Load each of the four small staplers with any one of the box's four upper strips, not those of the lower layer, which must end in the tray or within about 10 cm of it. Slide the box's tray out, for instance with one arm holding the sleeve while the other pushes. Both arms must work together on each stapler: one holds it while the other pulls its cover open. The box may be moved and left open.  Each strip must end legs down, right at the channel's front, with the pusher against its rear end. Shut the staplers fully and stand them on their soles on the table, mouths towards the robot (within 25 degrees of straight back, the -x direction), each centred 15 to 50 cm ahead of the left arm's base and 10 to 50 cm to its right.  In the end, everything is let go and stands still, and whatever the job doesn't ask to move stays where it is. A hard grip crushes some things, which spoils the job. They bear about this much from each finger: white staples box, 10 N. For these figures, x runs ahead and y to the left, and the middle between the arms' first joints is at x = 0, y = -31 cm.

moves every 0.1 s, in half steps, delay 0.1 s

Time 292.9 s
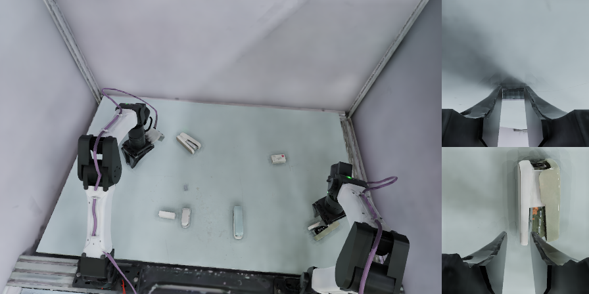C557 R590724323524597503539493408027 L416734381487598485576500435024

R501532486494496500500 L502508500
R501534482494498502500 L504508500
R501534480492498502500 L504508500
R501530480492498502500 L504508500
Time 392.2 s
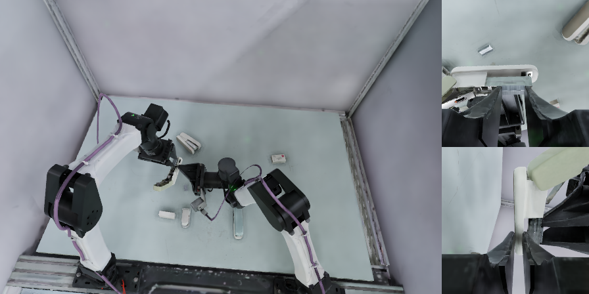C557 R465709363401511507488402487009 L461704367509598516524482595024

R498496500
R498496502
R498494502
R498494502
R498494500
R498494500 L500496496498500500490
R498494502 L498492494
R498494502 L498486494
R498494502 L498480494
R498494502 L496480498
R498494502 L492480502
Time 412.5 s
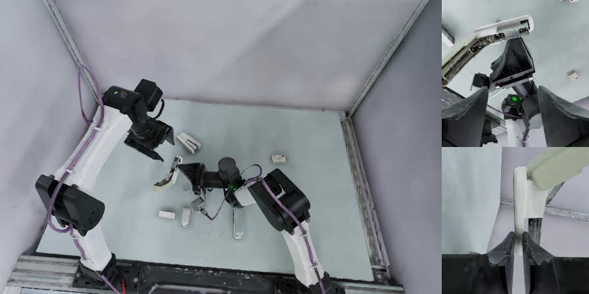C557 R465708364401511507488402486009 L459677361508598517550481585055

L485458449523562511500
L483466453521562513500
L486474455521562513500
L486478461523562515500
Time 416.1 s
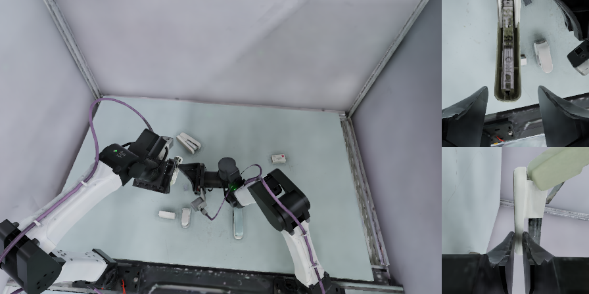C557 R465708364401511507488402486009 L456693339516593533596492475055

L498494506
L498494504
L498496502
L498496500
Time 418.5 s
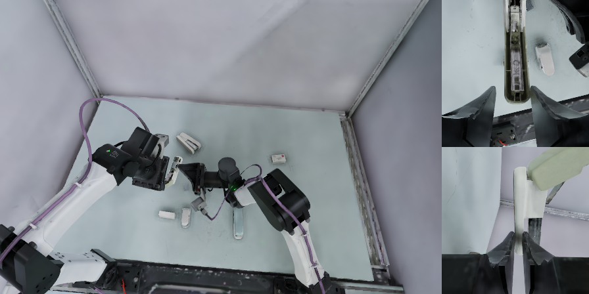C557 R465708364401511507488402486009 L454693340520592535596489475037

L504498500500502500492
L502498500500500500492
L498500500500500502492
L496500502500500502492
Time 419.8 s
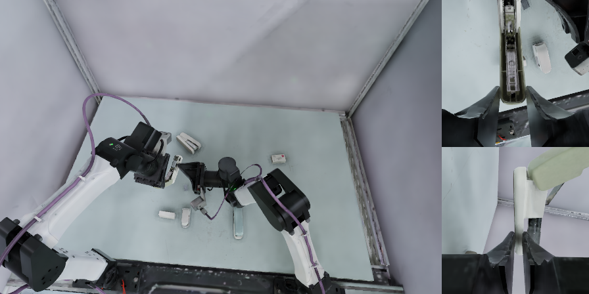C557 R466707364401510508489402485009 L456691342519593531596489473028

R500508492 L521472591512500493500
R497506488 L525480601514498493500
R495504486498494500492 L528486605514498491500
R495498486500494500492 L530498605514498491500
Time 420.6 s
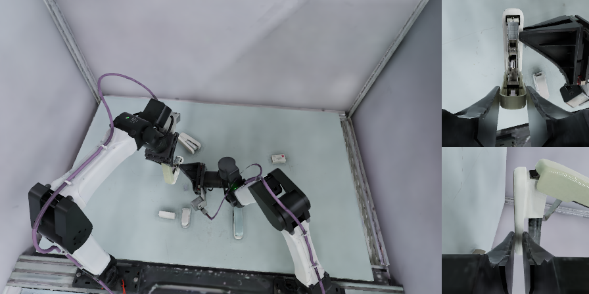C557 R466710364401513507486402488009 L460691361519593532596490473028

R500488502504502504492 L522532567508498494500
R502490508 L519530557508498494500
R505494510 L519530549506498494500
R505498510 L514522537506498494500
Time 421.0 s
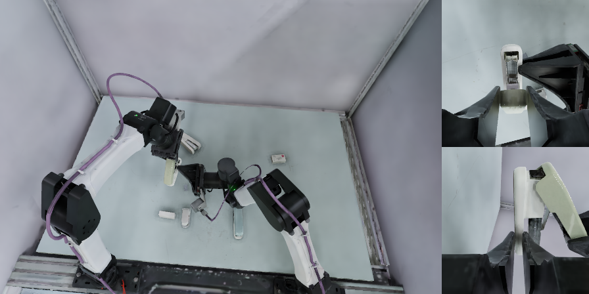C557 R465708362401511505488402486009 L463696368519592534596490473028

R505502510 L512520531504498496500
R505504510 L511522527504498496500
R505504510 L511524527
R504504508 L511528527
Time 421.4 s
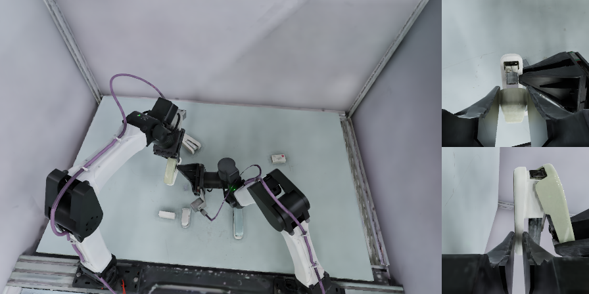C557 R465708363401510505489402485009 L464698370519592534596490473028

R504504506 L509530526
R504504506 L509532522500498496500
R502504504 L509532518
L507528516
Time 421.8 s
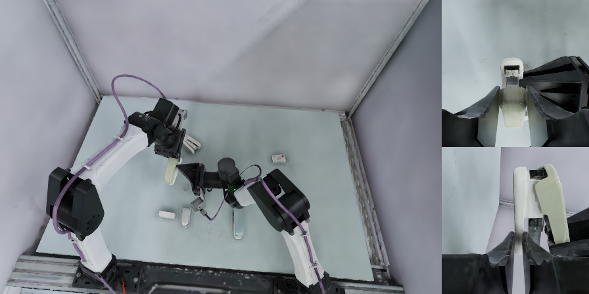C557 R465708363401511507489402486009 L464699371519592535596490473028

L507524514
L507522512
L507520512
L505520512
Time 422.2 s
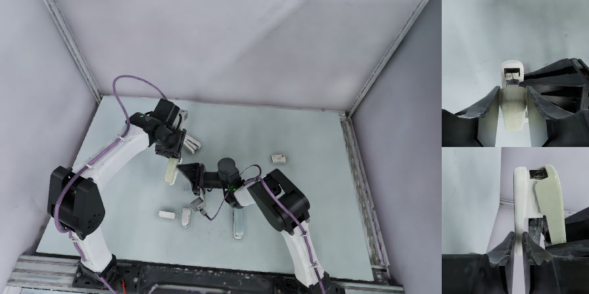C557 R465708363401511507488402486009 L464700371519592535596490473028

L505518510
L504512508
L502502504
hold
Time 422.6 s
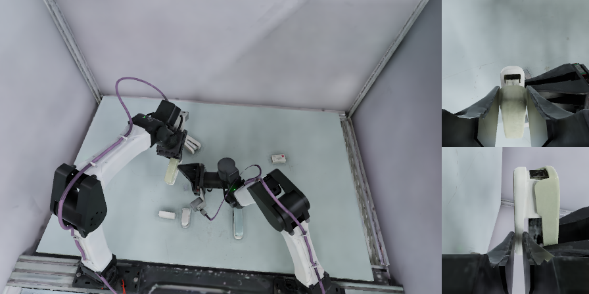C557 R465709363401511507488402487009 L465703373520592535596490473028

L500496502
L502496502
L502496502
hold
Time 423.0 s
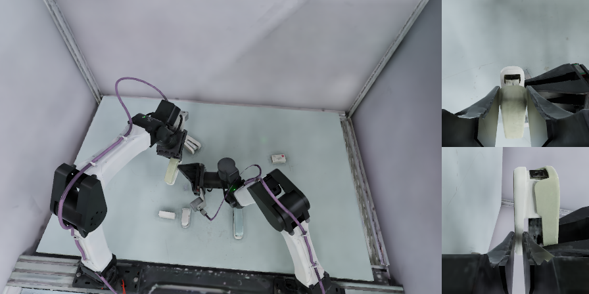C557 R465709363401511507488402487009 L465703373520592534596489473028

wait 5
L500496500500498498490
hold
hold
hold
hold
R500498500502500500514
R500498500502500500513
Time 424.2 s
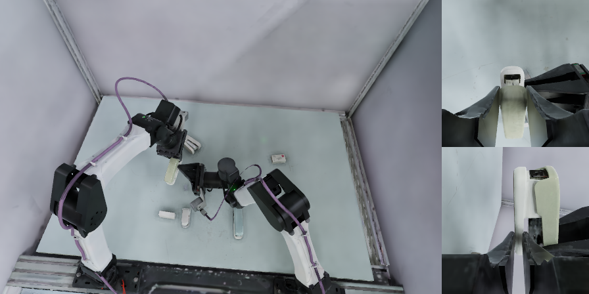C557 R465709364401511507488402487009 L465703373520592534596489473028

R500498500502500500512
R498490498
R496490496 L500500496500504506490
R496492496 L500500496500504506490
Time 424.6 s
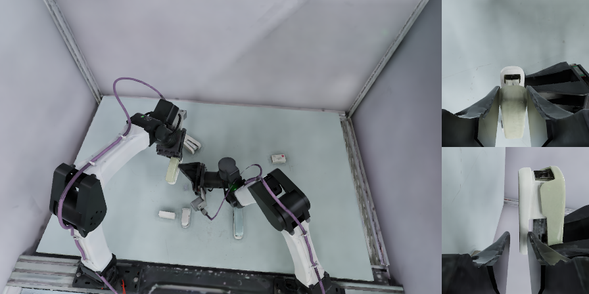C557 R466710364401512508487402489020 L465703373522591535596486476028

R496492496 L500500496502504506490
R508490494504498502500 L498500498500504506490
R520488491506496502500 L496500498500504504490
R530488492504496502500
R536490494
R536508496492500496500
R530510498490502495500
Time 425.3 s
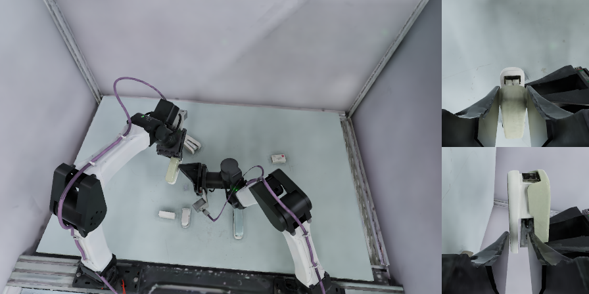C557 R467707362401509505490402482021 L465703373522591535596487474028

R530508502490502495500 L494500500
R530514504486504493500 L496500498
R534528504481504491500
R538542506477506489500
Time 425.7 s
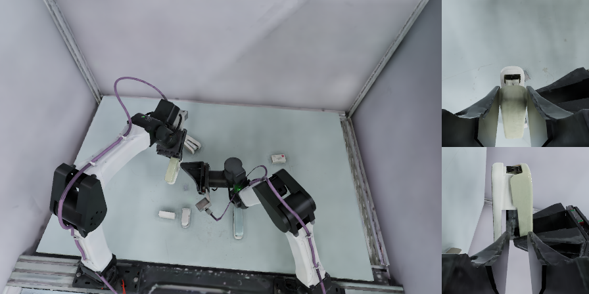C557 R469702362400506504493403476021 L465703373521591535596488473028

R532544504477506489500
R526542505477506489500
R520538505479506489500
R518538505479506489500
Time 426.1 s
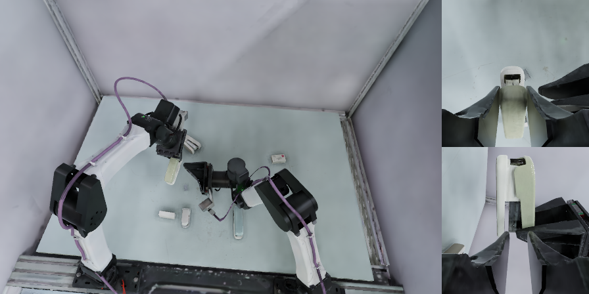C557 R471703362400506505493403477021 L465703373521592534596488473028

R518538505477506489500
R518540505477506489500
R516538507477506489500
R512536507479504491500
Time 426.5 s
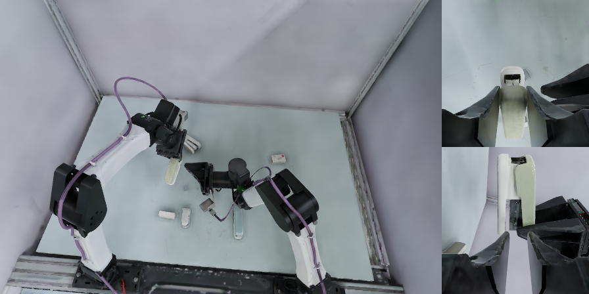C557 R472703362400507505492403478021 L465703373521592534596488473028

R506530504481502491500
R502524500486502493500
R500516498492500494500
R500506500
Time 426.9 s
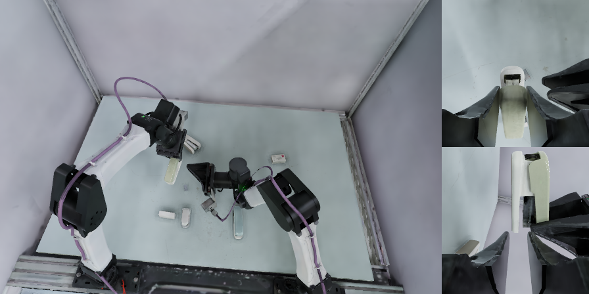C557 R474707362401511506488402485021 L465703373521592534596488473028

hold
R498496502
R498494502
R498494502
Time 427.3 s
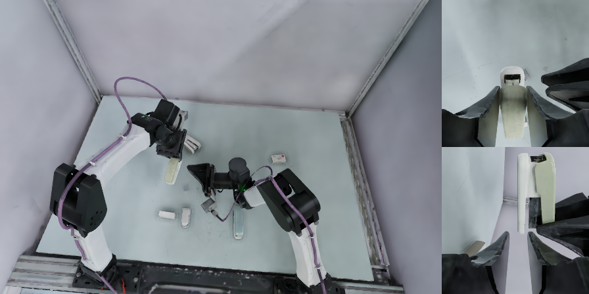C557 R474708362401512506487402487021 L465703373521592534596488473028

R498494502
R498494502
R498494502
R498494502
R498494502
R510488499500502502500 L493488488496500504490
R522484499496504500500 L489476477490500507490
R530484494484506501529 L486452469486502509490
R536490492470506498529 L484436463484504509490
R528508491458504496521 L484424461484506509490
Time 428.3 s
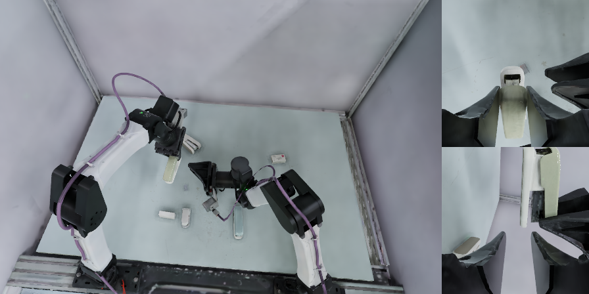C557 R476704362401511507488402487039 L464697372520592533596488474028

R519524487448502495500 L484426457483510511490
R513536485450498495500 L484446457481510511490
R509542481444496493500 L490450458483520513490
R507540480442496493500 L496452460485530515490
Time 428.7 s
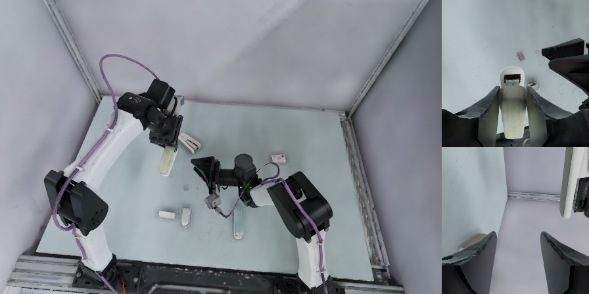C557 R478703363401512508488401502050 L463682370520592533596489473028

R505532482448496495500 L500458466489532515490
R501524482446496497500 L512464469495540514490
R497522484442496497500 L518476467497548514490
R495522486438494497500 L522492465497556516490
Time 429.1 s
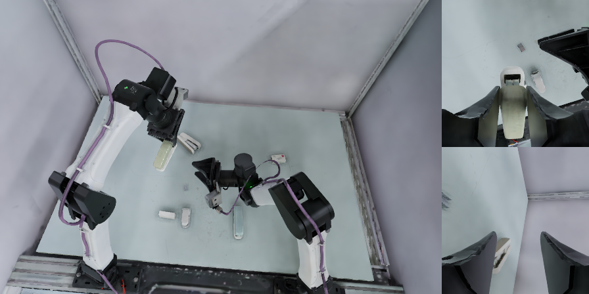C557 R479707361401516505486404523050 L465671368521593531592493461028

R493518486436494497500 L524502465497560516490
R493518484434494496500 L522514459495562516490
R495522482432496496500 L522520459493564516490
R495524482430496494500 L524526457493566516490
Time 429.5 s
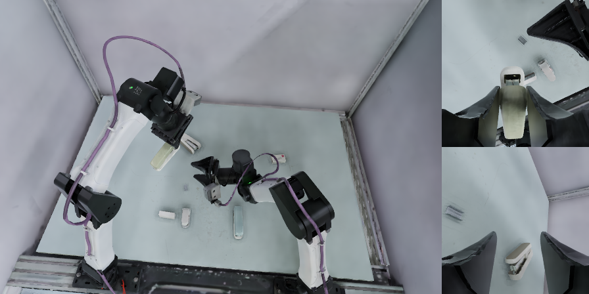C557 R478708361401517501485412545050 L468669364522593528580500440028

R495526480430496494500 L524528455493566514490
R495526482430496494500 L523532451493566514490
R495530480429496492500 L519534447491566515490
R497536480427496492500 L517526445493566512490
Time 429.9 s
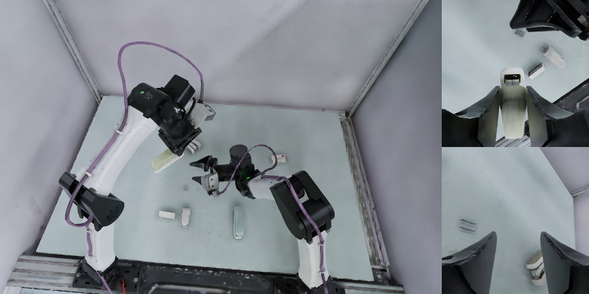C557 R477708361402518497485427566050 L472672359521595521560504420028

R497542478427496490500 L517514445496566508490
R497548478425496490500 L515508443496566508490
R497554478423496488500 L515506441498566506490
R497556476423496488500 L515508441496566506490
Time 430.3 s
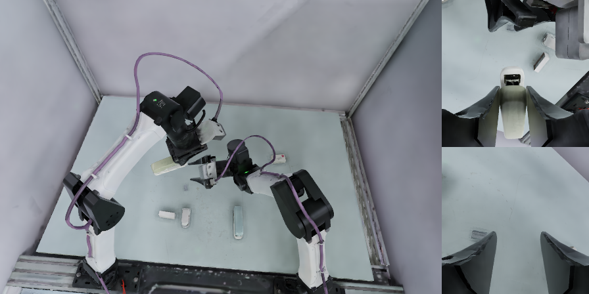C557 R475708360402518493484446582050 L475676354520597513534506406028

R499554476423496488500 L513514439494566506490
R499552478427496488500 L515514443494566506490
R497552480429496488500 L513516443494566506490
R497554484435496489500 L513514441494566504490
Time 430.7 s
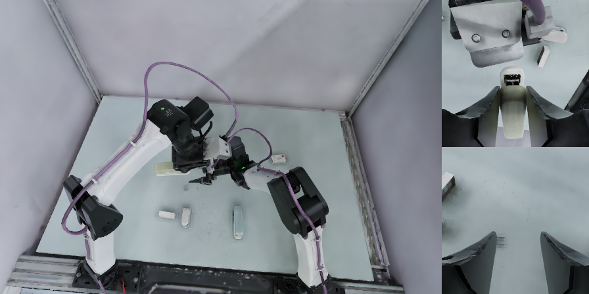C557 R474711360403519489483470594050 L479678347519598508506506400028

R497558484441496491500 L511514439494564504490
R499572486456496492500 L511512439492564504490
R501582486468496494500 L511512439492564502490
R503568488478494495500 L511516439492566502490
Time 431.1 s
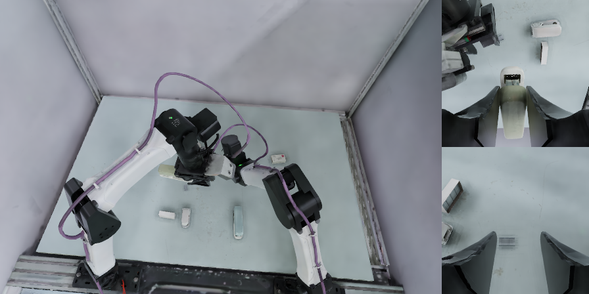C557 R473716360403520486483489598050 L482680341518598502478506403028

R503548488484494499500 L507518438490566505490
R503526490488494501500 L509516437490566503490
R502516492490494503500 L511514437490566503490
R502518492490494501500 L509518435490566503490
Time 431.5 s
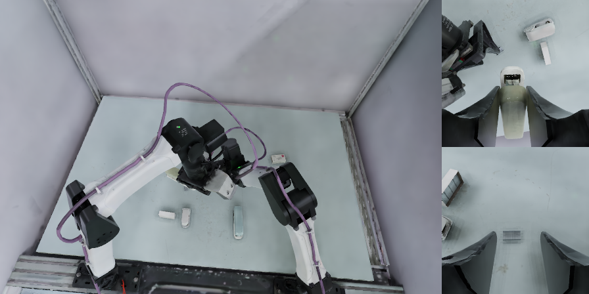C557 R473721359403521485483494598050 L485682335516599496452505413028

R502518492490494501500 L507516436490566503490
R502518492492496500500 L507518436490566503490
R503518490492496500500 L507518438490566501490
R502512492 L507524438488566501490
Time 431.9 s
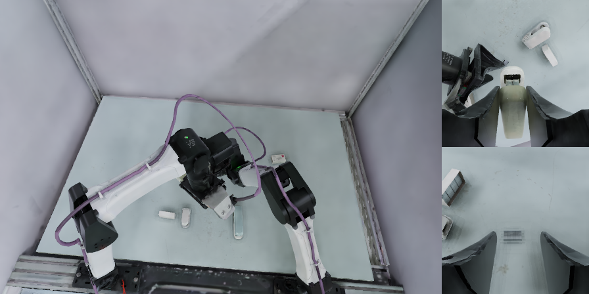C557 R473722359403520483482496598050 L488684329513599491429503430028

R502506496 L507528438488566501490
L513540441488566499490
L519550443490566495490
L523566451492558492490
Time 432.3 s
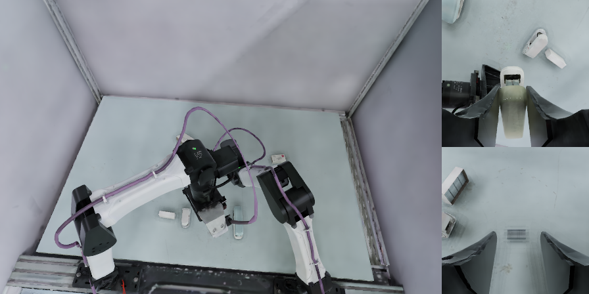C557 R473723358404519481480498598050 L490689322508599486412501453028

L528578460493552488490
L528580468495544486490
L521584475495530488490
L511586477496520492490
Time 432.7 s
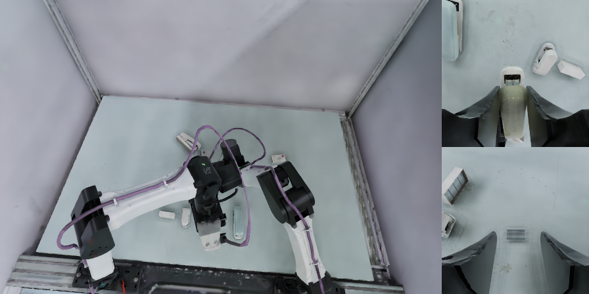C557 R473723358404519481480498598050 L493701318506598482404501473028

L505582478494512494490
L499580478494510496490
L497576478492508498490
L497558478492508498490
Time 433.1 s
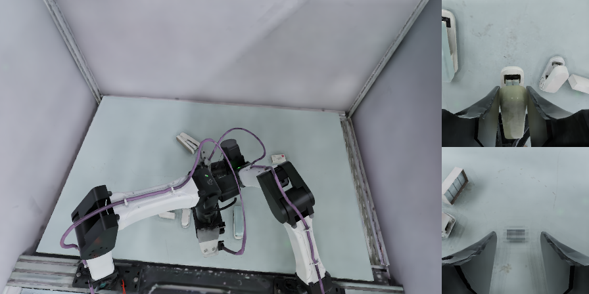C557 R473723358404519481480498598050 L494713317506598482403502478028

L495554476490508501490
L493556474490508503490
L489552473488508505490
L484554471488508507490
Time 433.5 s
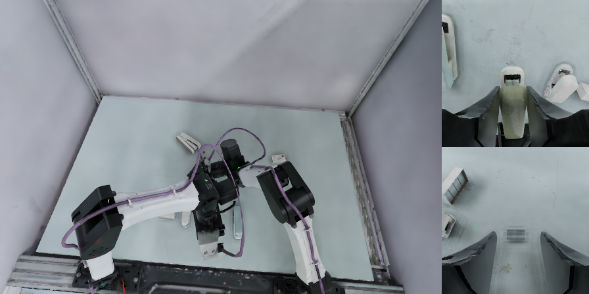C557 R473723358404519481480498598050 L494718317508598483402505478028

L485550473488506507490
L483544473488506507490
L483544473486506509490
L483544473486506509490
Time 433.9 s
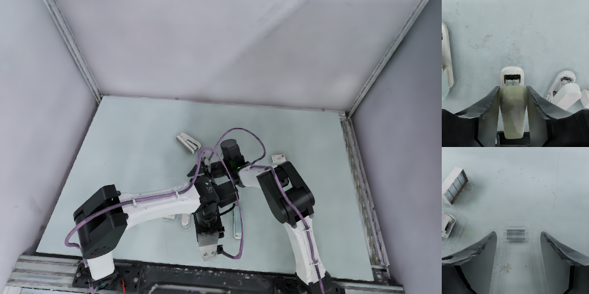C557 R473723358404519481480498598050 L495721317508598483402505479028

L480544471486506509490
L476544469486506509490
L476542469486506509490
L476542469486506509490
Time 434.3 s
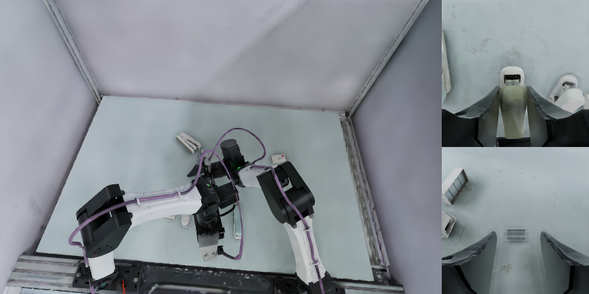C557 R473723358404519481480498598050 L494724317508598483402504479028

L478536471486506509490
L478532471486506509490
L478528471486506509490
L478526471488506509490
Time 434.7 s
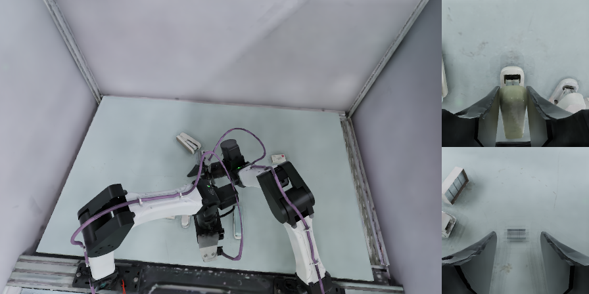C557 R473723358404519481480498598050 L494726317507598483402503479028

L478526471488506509490
L478526471488506509490
L479524473488504509490
L485514481490504507490
L491506488494502502490
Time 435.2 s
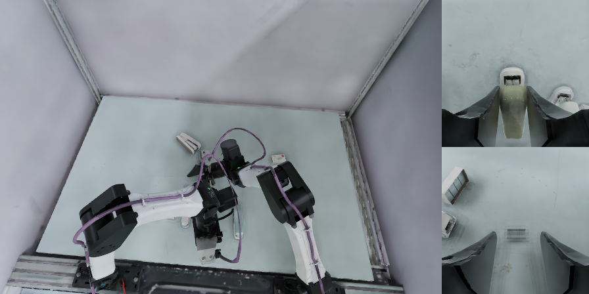C557 R473723358404519481480498598050 L492728315504598480402500480028

L491504488494502502490
L493504490
L493504490
L493504490
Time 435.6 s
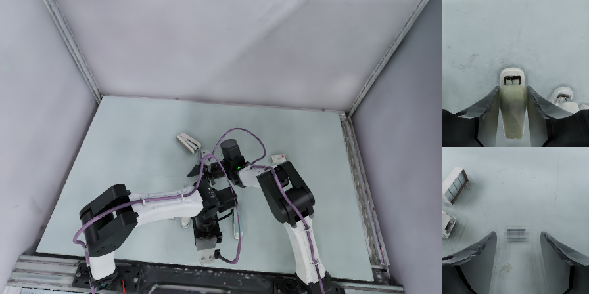C557 R473723358404519481480498598050 L492728315504598479402500482028

L493504490
L493504490
L494504492
L496504492
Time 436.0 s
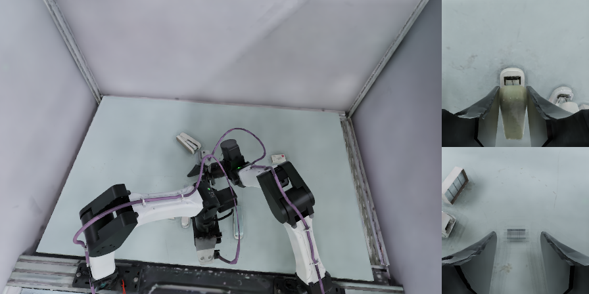C557 R473723358404519481481498598050 L492728314504598479402500482028

L496502494
L496500498
hold
hold
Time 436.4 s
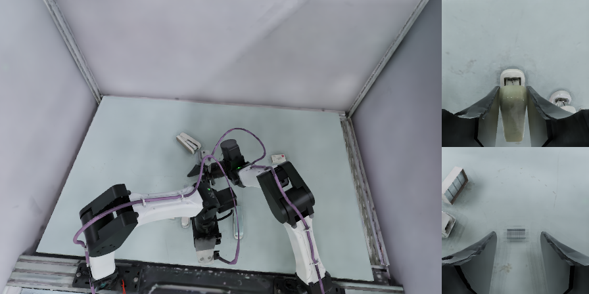C557 R473723358404519481481498598050 L492729313504597477402500482028

hold
hold
R492506498 L498500502502498502519
R482510497 L498500502502498502519
R480514495 L500500504502498502516
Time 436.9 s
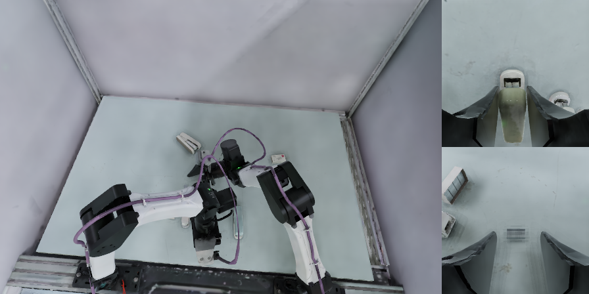C557 R473724358404519482481498598050 L491729312503597475402498482037

R480514493 L509492514508500498500
R482510493 L509482514508500496500
R480506493 L505474512508502498500
R482508493 L505462512508500498500
